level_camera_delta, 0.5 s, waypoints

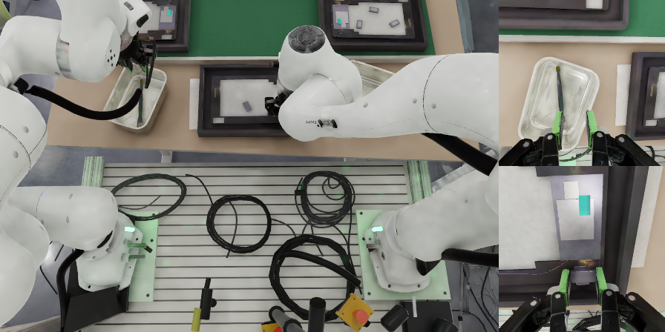R 107 935 444, 0 100 0, 100 0 2, 28. L -277 814 522, 0 99 17, 100 0 1, 27. Camera 973, 0 95 31, 100 0 0

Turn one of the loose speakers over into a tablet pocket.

R500494498500500500515 L500499500500500500499
